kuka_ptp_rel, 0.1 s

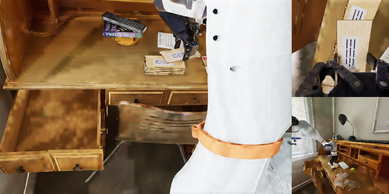R joints 3 37 -25 -107 22 138 51, 599 -218 80, 0 0 -100, 100 7 0, 69. Camera -70 233 713, 58 -29 -76, -32 -94 11

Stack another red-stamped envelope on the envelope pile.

PTP_REL {A1 1.65, A2 0.15, A3 -0.55, A4 -0.34, A5 0.58, A6 0.15, A7 4.55}
GRIP(40.3)
